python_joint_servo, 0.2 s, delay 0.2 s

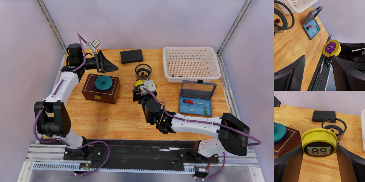R joints 67 81 45 36 52 -1, 278 0 258, 97 26 0, 26 -97 0, 58. L joints -1 91 73 -8 69 -30, 367 133 292, 30 -94 -16, -51 -30 81, 49. Camera -167 0 976, 50 3 -86, 2 -100 -2
right.servo_j([1.168, 1.406, 0.781, 0.632, 0.902, -0.009])
right.gripper.move(0.058)
left.servo_j([-0.017, 1.588, 1.273, -0.137, 1.209, -0.529])
left.gripper.move(0.049)

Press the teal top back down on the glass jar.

right.gripper.move(0.017)
left.servo_j([0.077, 1.476, 1.186, -0.101, 1.154, -0.197])
left.gripper.move(0.048)
